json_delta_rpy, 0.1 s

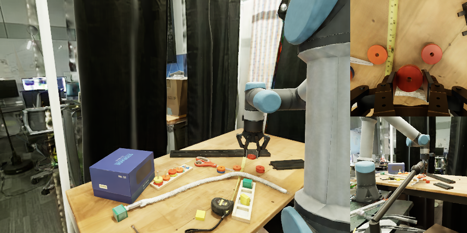R 421 -275 92, 0 1 -100, -89 -46 0, 33. Camera 79 500 466, 70 -67 -24, -70 -71 -5

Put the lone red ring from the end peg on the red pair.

{"arm": {"position": {"x": 0.3, "y": 0.1, "z": -0.3}, "grip": 0.18}}
